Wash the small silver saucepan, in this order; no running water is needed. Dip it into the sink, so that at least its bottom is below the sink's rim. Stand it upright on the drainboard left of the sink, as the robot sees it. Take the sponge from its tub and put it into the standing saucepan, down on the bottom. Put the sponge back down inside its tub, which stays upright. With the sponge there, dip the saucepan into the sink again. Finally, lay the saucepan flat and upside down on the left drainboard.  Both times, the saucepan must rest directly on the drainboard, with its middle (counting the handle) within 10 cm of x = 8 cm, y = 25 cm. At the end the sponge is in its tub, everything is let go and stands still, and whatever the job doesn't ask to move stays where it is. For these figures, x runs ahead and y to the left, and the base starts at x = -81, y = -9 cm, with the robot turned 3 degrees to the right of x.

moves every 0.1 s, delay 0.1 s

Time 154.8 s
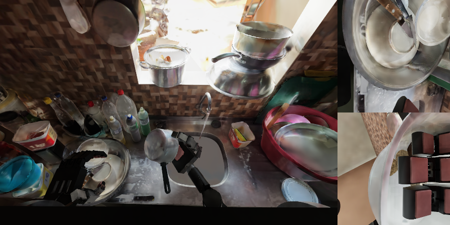C549 R501643339500438578407529523000e596654227 L431667301586514549550459424100e375632169 E500548

L541481522502509489500e499526529
L542476520503510490500e499524531
L543471518504511490500e500523531
L542467514505511491500e500521531
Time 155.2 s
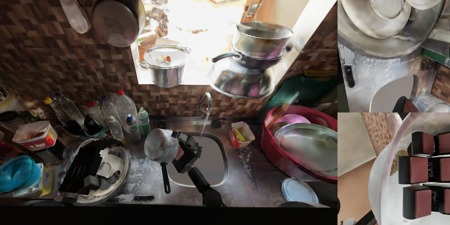C549 R501643339500438578407529523000e596654227 L447659309593500538534456417100e375641180 E500548

L540465510506511492500e500518530
L538464506506511492500e500516529
L533464503506510493500e500514527
L528466501506509494500e500511525
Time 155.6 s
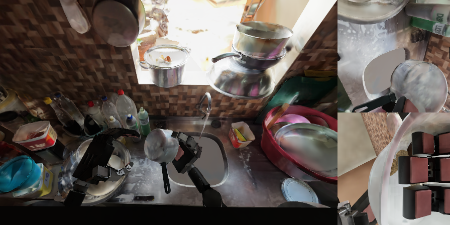C549 R501643339500438578407529523000e596654227 L464644312597487522515460410100e376648192 E500548

L523470499505508495500e500509521
L519475498505507496500e500507517
L513481498504505497500e500505513
L507490499502503498500e500503508
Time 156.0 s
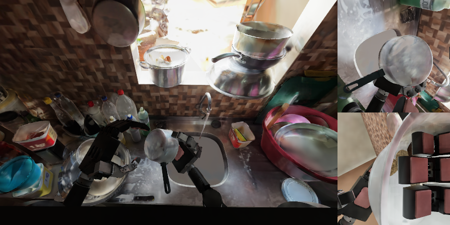C549 R501643339500438578407529523000e596654227 L473632312597478509501467406100e376652201 E500548

L503496500e500501503
hold
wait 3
L504505500501499500505
L507509501501499500505
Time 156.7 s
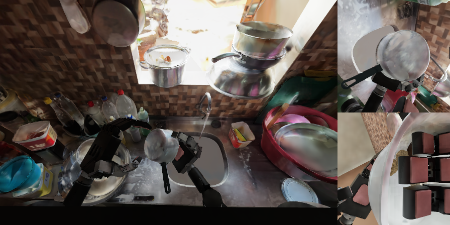C549 R501643339500438578407529523000e596654227 L475631312597477507500468405102e379652200 E500548

L507513502500498500500e579477454
L505509501e567478465
L503509502499498497500
L507510502
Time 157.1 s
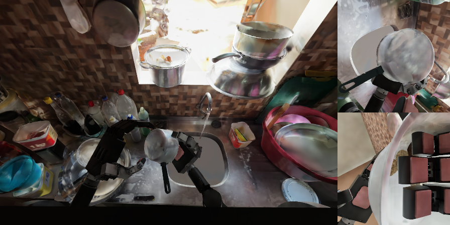C549 R501643339500438578407529523000e596654227 L477635312597477509501469405105e402645186 E500548

L508511502500499498500
L506507501
L506507501501499498509
L508510501501499499509
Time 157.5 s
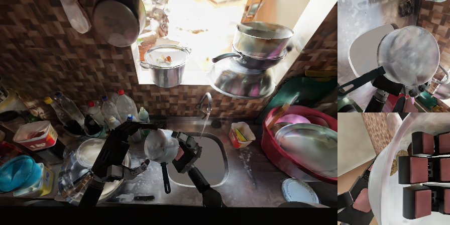C549 R501643339500438578407529523000e596654227 L481639313596475509502471404111e413642184 E500548

L508511502500499498500
L506507501
L505507502e502501503
L507510502501499499500e502502505
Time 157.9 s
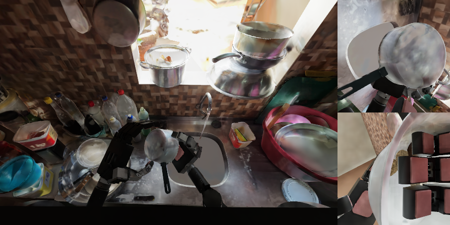C549 R501643339500438578407529523000e596654227 L483643313596474510502471404114e418640185 E500548

L509511502
L506507502
L506506503
L508509503
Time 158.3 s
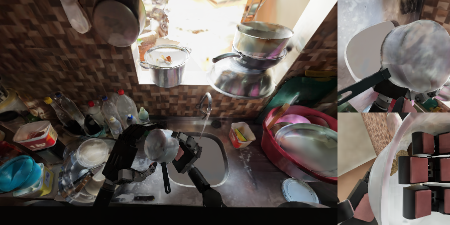C549 R501643339500438578407529523000e596654227 L486647314596473511503472404114e420640186 E500548

L509510503
L507507503e496505506
L506506503e494507506
L507507502
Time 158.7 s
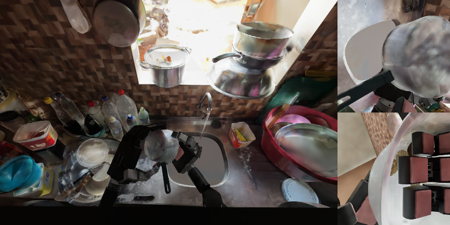C549 R501643339500438578407529523000e596654227 L490651315596473511503472404114e421641189 E500548

L506507502
L506506502
L505505502
L504504503e495506506
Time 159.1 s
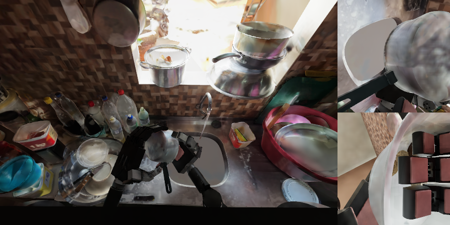C549 R501643339500438578407529523000e596654227 L492654316596473510503472404114e422642191 E500548

L504504503e493507507
L505503502
L504503503
L503503503
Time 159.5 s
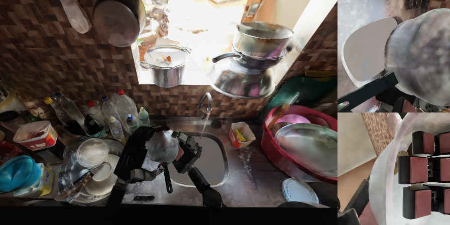C549 R501643339500438578407529523000e596654227 L494655317596473511503472404114e421644193 E500548

L502502502
L501500502e494505504
L501499503e492506505
L501499503
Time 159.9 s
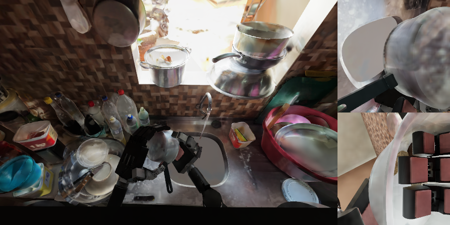C549 R501643339500438578407529523000e596654227 L495656318596473511503472404114e421645194 E500548

L501498503
L501498502
L500499502
L500499502
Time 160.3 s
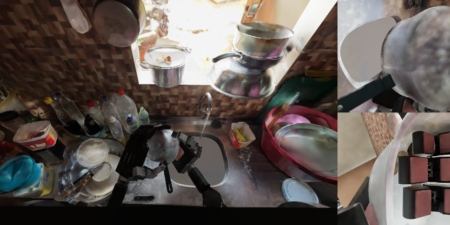C549 R501643339500438578407529523000e596654227 L495655319596473511503472404114e419646196 E500548

L500499502e493504504
L500499502e492505504
L501499501
L501499502
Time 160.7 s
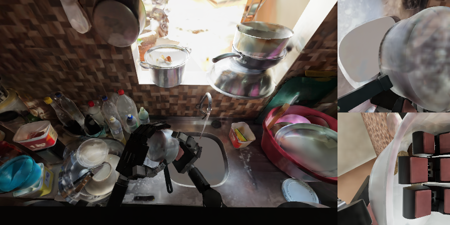C549 R501643339500438578407529523000e596654227 L495655320596473511503472404114e418647197 E500548

L500499502
L500498502
L500498502
L500499502
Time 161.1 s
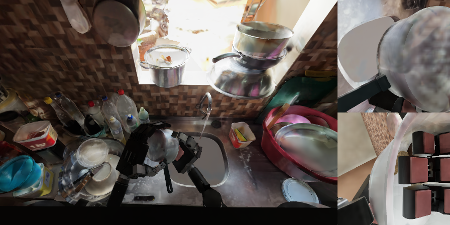C549 R501643339500438578407529523000e596654227 L495654321596473511503472404114e418647197 E500548

L501499502
L501500501501500500493e495503503
L500500500501500500493e495503502
hold
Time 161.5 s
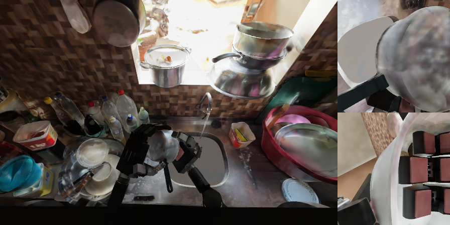C549 R501643339500438578407530523000e596654227 L495654322596473511503473404107e417648198 E500548

hold
hold
L500500500500500500491
L500500500500500500491
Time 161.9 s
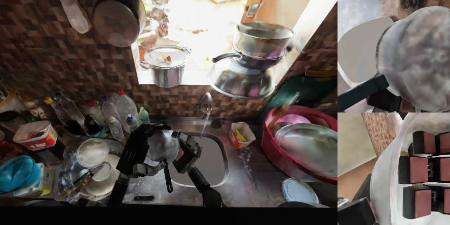C549 R500644339499438578407530523000e596654227 L495654322596472510503473404102e417648198 E500548

hold
hold
hold
hold
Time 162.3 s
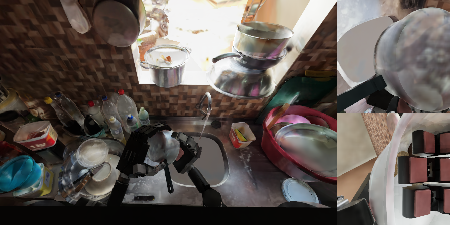C549 R500643339500438578407530523000e596654227 L495654321596472510503473404099e417648198 E500548

hold
hold
L500500500500500500492
L500500500500500500492
hold
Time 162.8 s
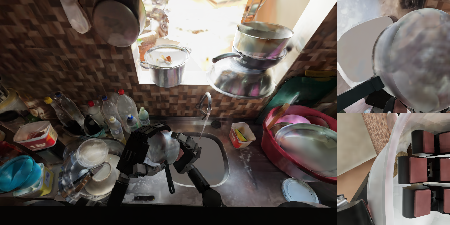C549 R500644338499438578407530523000e596654227 L495654321595472510502473404091e417648198 E500548

R501499502 B500500500
R501499502
R502499501 L502498504
R502499501 L505496508
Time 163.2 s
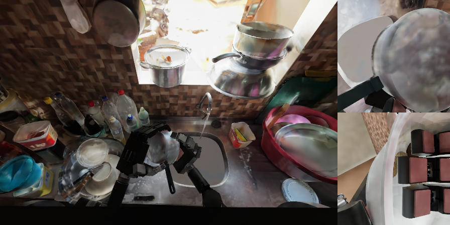C549 R500644339499438578407530523000e596654227 L496653322596472510502473404091e417648199 E500548

L504497506
L502499502
hold
hold
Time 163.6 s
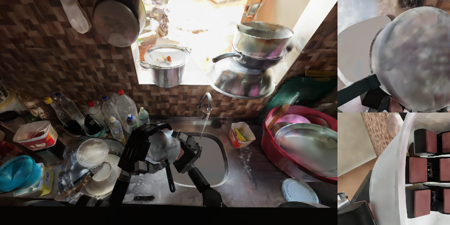C549 R501643339500438578407529524000e596654227 L497653324596472510503473404091e418648200 E500548

hold
L499501497500500500505
L499502494500500500505
L499503494500500500505
L499503495500500500505
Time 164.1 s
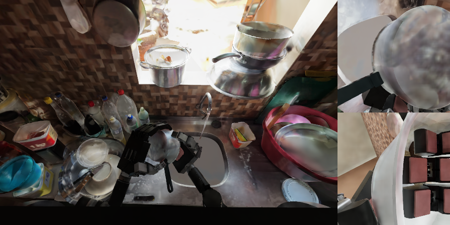C549 R500643339500438578407530523000e596654227 L496653322596473510503473404097e418648199 E500548

L499502496
L499502496
L500502496
L500502496500500499505e495502500
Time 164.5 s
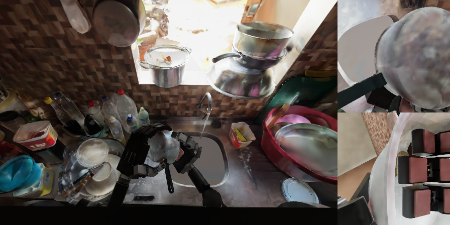C549 R500643339499438578407530523000e596654227 L496654321596473511503473404101e417648198 E500548

L501503498501500498508e497502501
L502503499
L502503500501499499500
L502502500
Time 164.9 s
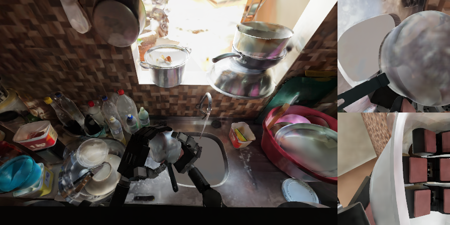C549 R500643339500438578407530523000e596654227 L497655320595471511503475403107e417648198 E500548

L502502500501500498500
L501502500
L501502500501499499500
L502501500
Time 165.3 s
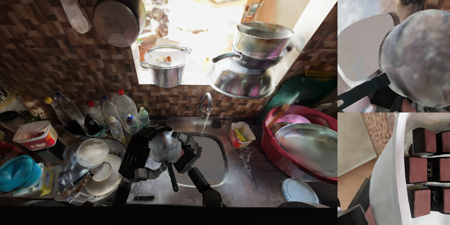C549 R501643339500438578407530523000e596654227 L497656320594469511503476403107e419648199 E500548

L502501500501500498500e496503504
L501501500e494504505
L501502500500500499505
L502502500501499499505
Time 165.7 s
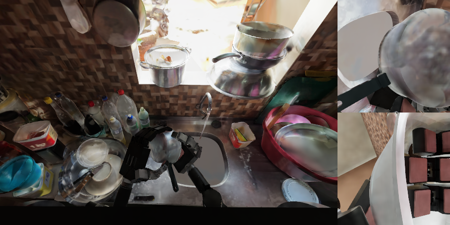C549 R501643339500438578407530523000e596654227 L498657320594467511503477403111e419648200 E500548

L502502500
L502502500501500499500
L502501500501499498500
hold
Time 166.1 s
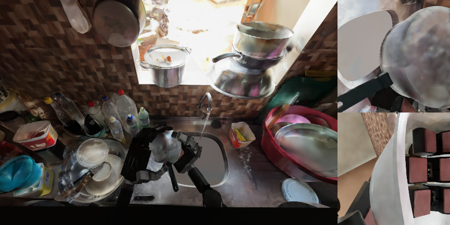C549 R501643339500438578407530523000e596654227 L498658319593465511503478402112e420648201 E500548

Le493504503
Le492504503
hold
hold
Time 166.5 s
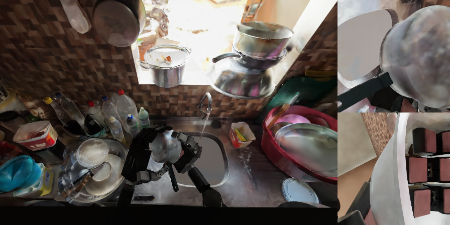C549 R501643339500438578407530523000e596654227 L499658320593464511504479402112e419649201 E500548

hold
hold
hold
hold
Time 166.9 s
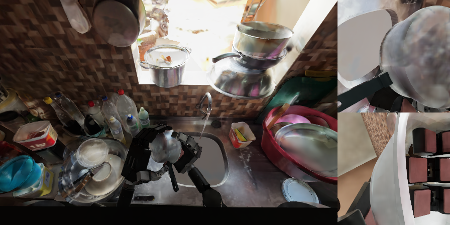C549 R501643339500438578407529523000e596654227 L499657320593464512504479402112e419649202 E500548

hold
hold
L501502502501500497500
L503503503503501494500
L502501503502500497500
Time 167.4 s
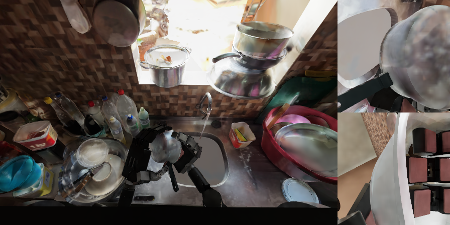C549 R501643339500438578407529523000e596654227 L499658320591460510502481402112e420649204 E500548

L502501503501500497494
L503501503502500495494
L502502503501500497500
L501500502e496503506
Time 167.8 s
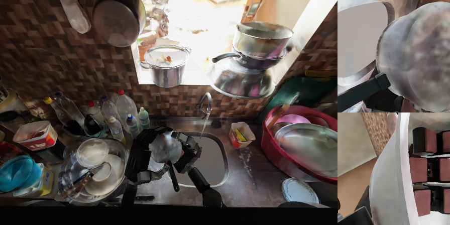C549 R500643339500438578407530523000e596654227 L500658321589456510502482402106e421650207 E500548

L501499503e495504506
L501499503501500499500
L500499503501500499491
L500499503500500500491
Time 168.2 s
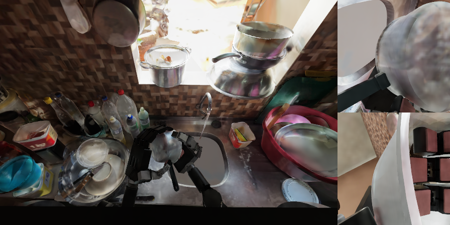C549 R501643339500438578407530524000e596654227 L500658322588454509501483401104e420651209 E500548

L501500502
L501500502
L500499502500500500495
L500499502
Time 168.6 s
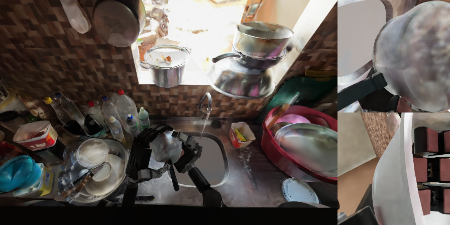C549 R501644339500438578408530523000e596654227 L500657323588454509501483401096e420651210 E500548

L500500502
L500499501
L500500501
L500500502
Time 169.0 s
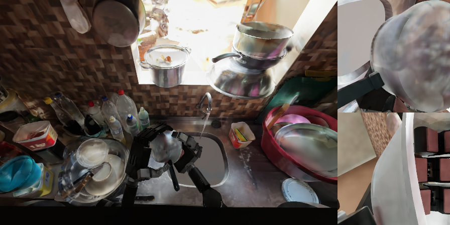C549 R501643339500438578408530524000e596654227 L500657323588454509501483401094e420651210 E500548

L500500502
L500500503
L500499503
L500500500
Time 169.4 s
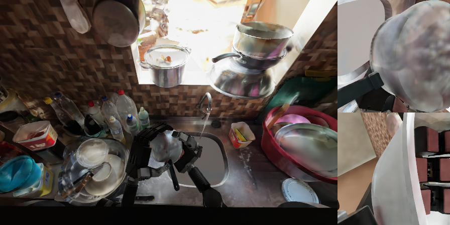C549 R501643340500438578408530524000e596654227 L500656324588454509500483402094e420651210 E500548

L500500500
L497498497
L494497493
L495500491
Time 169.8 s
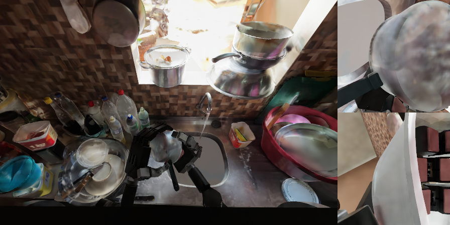C549 R500643339500438578407530523000e596654227 L500656323589454509501483402094e420651209 E500548

L498502494e498500496
L500501498
hold
hold
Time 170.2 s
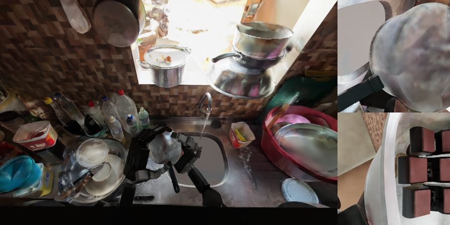C549 R500643339499438578407530523000e596654227 L499656321588454509501483401094e419651207 E500548

R503502498501500497514 L500501500500501499496
R506504496501499493510
R500500500500500500505 L500500500
R500500500500500500500 L500500500500500500500
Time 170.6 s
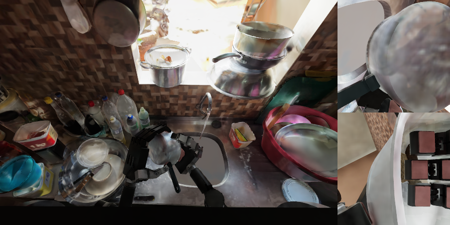C549 R501644338497437578408533523012e595654224 L499655322588454509501483401089e418651208 E500548

R496502496503497493505 L499498502
R499499502
R498498503
hold
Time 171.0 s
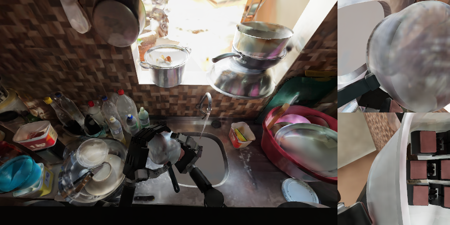C549 R500644338494436577409536522013e594654224 L498655322588454509501483401090e418651208 E500548

hold
hold
R503502498500499497507
R505503496500498495507
R508503496500498495509
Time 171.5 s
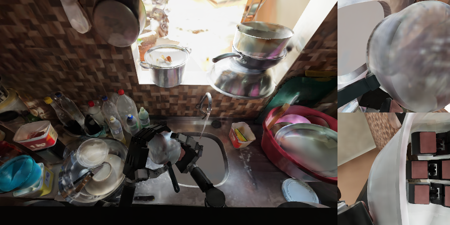C549 R500645337490436576410539521019e591652221 L498655322588454509501483401090e419651208 E500548

R508503496500498494507
R509503496499499495510e459479469
R510504496498499496509
R506503498499499497500
